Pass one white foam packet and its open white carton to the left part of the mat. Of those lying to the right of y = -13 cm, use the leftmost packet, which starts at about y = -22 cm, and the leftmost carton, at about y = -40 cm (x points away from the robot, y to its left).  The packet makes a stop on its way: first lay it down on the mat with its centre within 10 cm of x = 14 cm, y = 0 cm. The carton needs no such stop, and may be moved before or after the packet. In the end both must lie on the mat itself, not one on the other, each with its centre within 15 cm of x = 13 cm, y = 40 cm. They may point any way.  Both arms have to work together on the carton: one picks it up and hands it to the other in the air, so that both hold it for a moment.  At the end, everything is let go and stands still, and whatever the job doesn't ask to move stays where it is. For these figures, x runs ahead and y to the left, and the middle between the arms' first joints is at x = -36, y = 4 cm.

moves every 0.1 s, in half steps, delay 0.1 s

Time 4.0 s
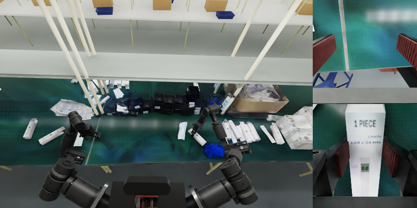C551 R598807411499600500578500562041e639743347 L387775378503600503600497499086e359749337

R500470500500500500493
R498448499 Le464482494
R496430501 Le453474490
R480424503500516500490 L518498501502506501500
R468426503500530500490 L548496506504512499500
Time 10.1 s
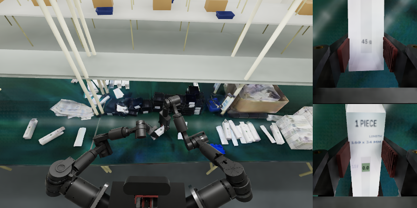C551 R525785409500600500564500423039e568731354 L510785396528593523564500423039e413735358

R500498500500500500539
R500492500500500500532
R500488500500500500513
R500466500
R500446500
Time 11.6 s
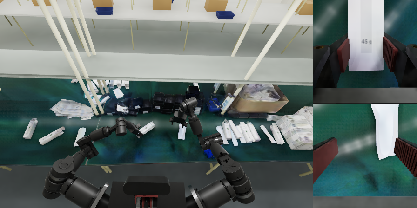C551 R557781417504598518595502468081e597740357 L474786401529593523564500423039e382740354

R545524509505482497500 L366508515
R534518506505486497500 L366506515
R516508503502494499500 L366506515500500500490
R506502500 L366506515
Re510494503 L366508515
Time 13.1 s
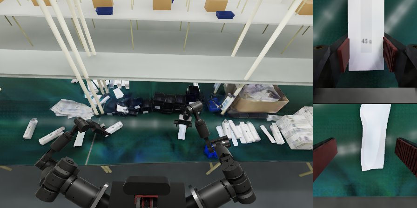C551 R566785418504597522598500480083e609744355 L402804410529593524564500423039e335739320

L501506498
hold
hold
R508516502 L500500500500500500540
R513532504 L500498500500500500540
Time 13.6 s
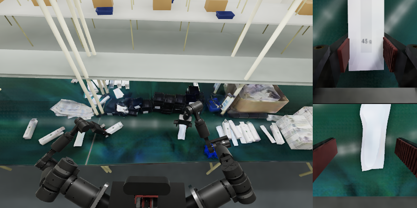C551 R566786419504597522598500480083e610744354 L402805410529593523564499423042e335740320

R519548506500502500500 L500492500500500500532
R519558508500504500500 L500488500500500500512
R514560508 L500474500
R510560509 L500462500
R506552508 L499446502500502500505
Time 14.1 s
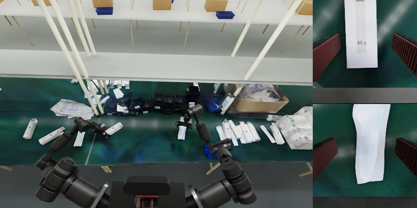C551 R570796421504597523597501478083e613748350 L402803409529593523564499423076e335739321

R504544507 L499436502500500500505
R503530505498500499493 L499434504500500500507
R501522502498500499493 L499436502500500500505
R499510502500500500493 L501448502502500501505
R500502500500500500486 L501458502
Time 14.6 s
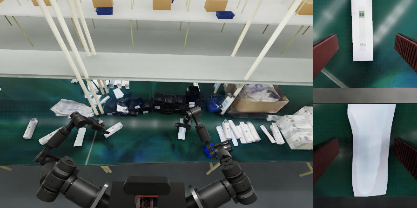C551 R571806423505597522597500478077e613751348 L402788409529593522564499423082e334734326

R500500500500500500486 L499478502
R500500500500500500486 L499490502
R500500500500500500486
R500500500500500500486
R500500500500500500486
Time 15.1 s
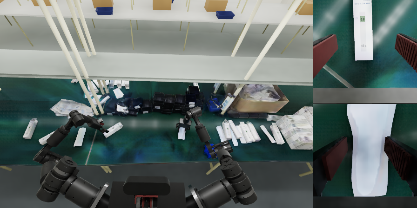C551 R571806423505597522597500477052e614751347 L402784409529593523563499423083e333732328

R500500500500500500486
R500500500500500500486
R500502500500500500486
R500500500500500500486
R500500500500500500493
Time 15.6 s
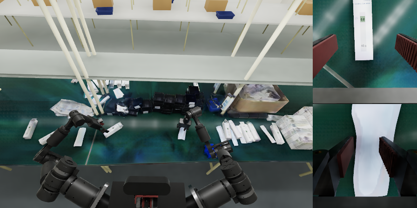C551 R571806423505597522597500477038e613751348 L402783409529593523564499423083e333732328

R500486500500500500493
R500470500500500500493
R491452495
R480436496
R448438487502496501490
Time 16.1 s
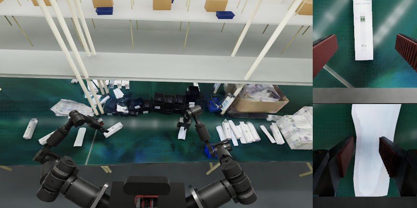C551 R570800422505598521597500478038e611749350 L402783409529593523564499423083e333732328

R419448478502492501490
R393470468500488500490
R381484465500486500490
R374494461500486500490
R373496462500486500490
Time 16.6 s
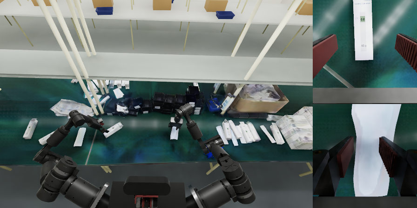C551 R547791415503597522599500485038e597745353 L402783409529593523564499423083e333732328

R372496462500486500490
R372496460500486500490
R376502461500486500490
R378506462500488500490
R399526468500492500490
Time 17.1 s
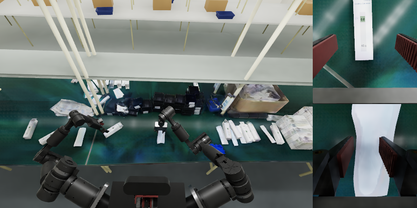C551 R516792406501597522600500496038e577741351 L402783409529593523564499423083e333732328

R418546474499494502490
R455556484
R480558490
R495546494
R499532498e513500506
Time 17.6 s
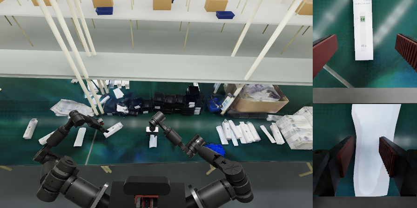C551 R501803401499597523600501500038e569740346 L402783409529593523564499423083e333732328

R500514500e511494512
R504504501
hold
hold
hold
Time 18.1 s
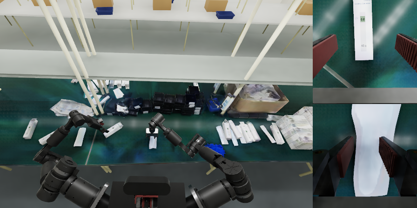C551 R501806401499598522600501500038e570741346 L402783409529593523564499423083e334732328

R500498500501500498540 L520502497498494499500
R500496500501500498540 L542502494498488501500
R500492500500500500540 L569500491498486501500
R500488500500500500522 L586500490498482501500
R500466500500500500510e505480518 L606500488497478503500
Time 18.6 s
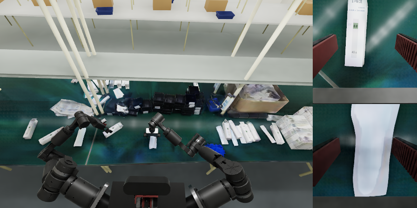C551 R501805401500597522600500500078e570740347 L411783408526594524572498431083e339734333

R500446500e501472525 L622500484497474503500
R511424505 L634498484497472503500
R522412504 L638498485495472503500
R562426508 L640498485495472503500e653520562
R600446509 L641498483495472503500e659514549
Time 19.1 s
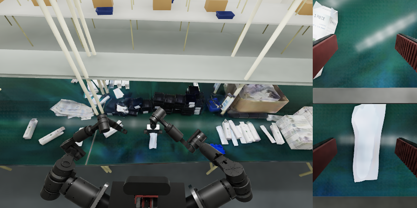C551 R505789401500597522600500500083e573735352 L441784404516595525589497455083e366739350

R626472512 L644498480495472503500
R632488512 L642498479495472503500
R632496512 L639498481495470503500
R626496510 L639498481495470503500
R608496509 L628498482495474503500
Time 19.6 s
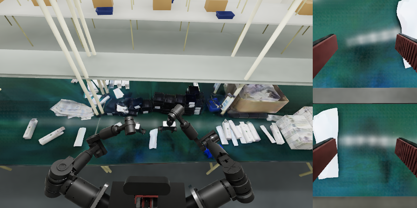C551 R535783403499597523600500501083e594740356 L475784400506597524599498485083e403737358

R594498507 L618498481497476503500
R572498505 L596498485498486501500
R557500504 L581498487
R530500503 L559500492e538460505
R510500501 L542498494e524462509
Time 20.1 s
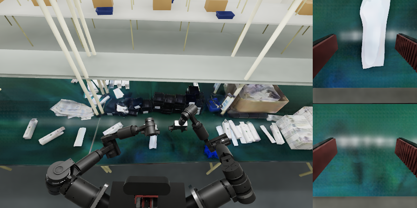C551 R554782405500597523600500500083e610742356 L500784396501598521600499499083e429729356

L519498499
L506498502
hold
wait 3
L495518503
L492534506
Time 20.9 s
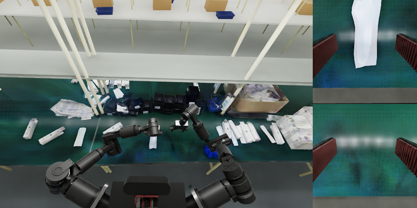C551 R555782405500597523600500500083e611742356 L504784396502598522600499498083e431725357

L491550508
L491558510e480510503
L493560510e482506505
L494558515
L497550512
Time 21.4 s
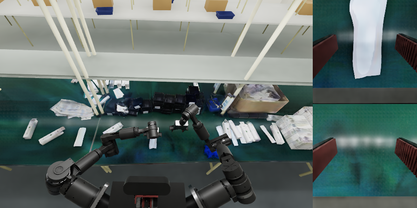C551 R555782405500597523600500500083e611742356 L503797398502598522600498498083e427728357

L498542508
L498528506499500502493
L499520504499500502493e496490507
L499510502500500500486e493488510
L499502502502502501486
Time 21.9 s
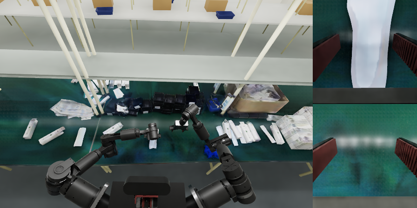C551 R555782405500597523600500500083e611742356 L502806400501598521600500498075e427730356

L499500502502500501486
L500500500500500500486
L500500500500500500486
L500500500500500500486
L500500500500500500486
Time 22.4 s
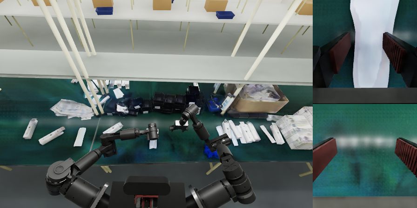C551 R555782405500597523600500500083e611742356 L502806400501598522600500498046e426729357

L500500500500500500486
L500500500500500500486
L500500500500500500486
L500500500500500500493
L500484500500500500493
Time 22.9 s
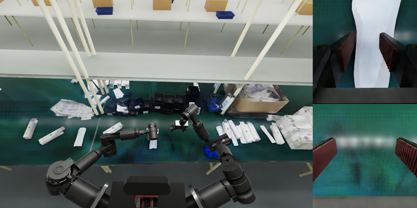C551 R555782405500597523600500500083e611742356 L502806400501598522600500498038e426729357

L500468500500500500493
L492450500
L480438503
L445442502500514500490e436486531
L416450502501528498490e399498532
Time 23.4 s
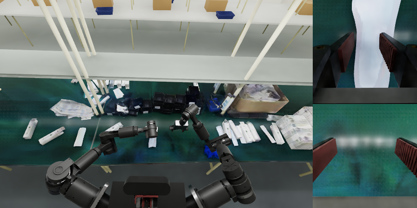C551 R555782405500597523600500500083e611742356 L499795400501598522600500495038e422726360

L384472505500534500490
L372490504500538500490
L364502501500538500490
L364502501500536500490
L364502501500536500490
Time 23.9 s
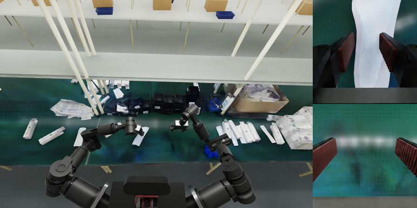C551 R555782405500597523600500500083e611742356 L471790400509598520592500461038e390728363

L363500503500536500490e362506459
L366506502500536500490e369504449
L368510501498534499490
L390532499498522501490
L412550501500512500490
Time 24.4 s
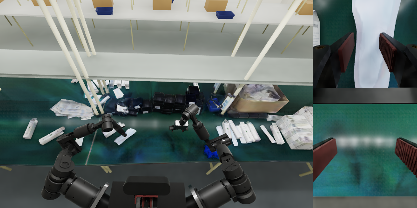C551 R555782405500597523600500500083e611742356 L439792400515598516573499432038e357729353

L448560499
L471560498
L490546497
L495534496
L498516499e506514493
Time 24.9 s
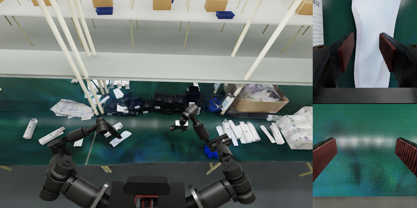C551 R555782405500597523600500500083e611742356 L429804400516597515570499429038e347731344

L498506499e507512498
hold
hold
hold
L500498500499500502540
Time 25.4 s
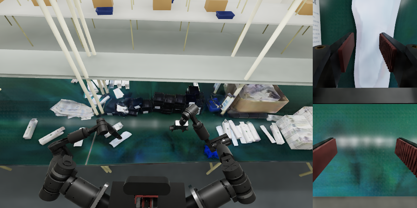C551 R555782405500597523600500500083e611742356 L429805400516598515570499428038e348732343

L500496500499500502540
L502492501500500500540
L500488500500500500522
L500468500500500500509
L500448500
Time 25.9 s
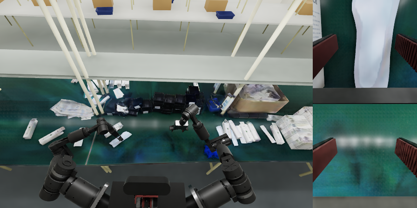C551 R555782405500597523600500500083e611742356 L429804400516598514570499428083e348732344

L499428502
L501420502
L501428504
L501442504
L501468502e510500509
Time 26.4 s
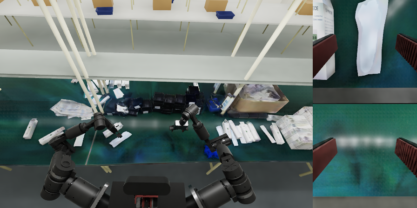C551 R555782405500597523600500500083e611742356 L429787400516598514570499428084e349727349

L502488501e508508502
hold
hold
hold
hold
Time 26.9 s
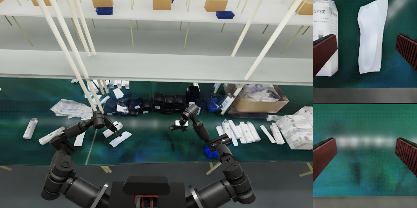C551 R555782405500597523600500500083e611742356 L429784400516598515570500429084e350727350

hold
hold
hold
hold
hold
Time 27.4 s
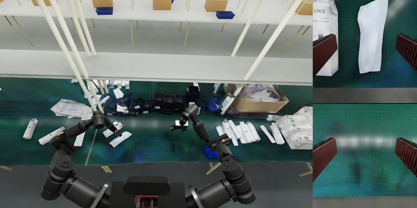C551 R555782405500597523600500500083e611742356 L429784400516598515570500429084e350727350

hold
hold
hold
hold
hold
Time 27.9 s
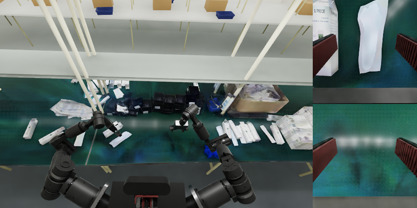C551 R555782405500597523600500500083e611742356 L429784400515598515570500429084e350727350

done
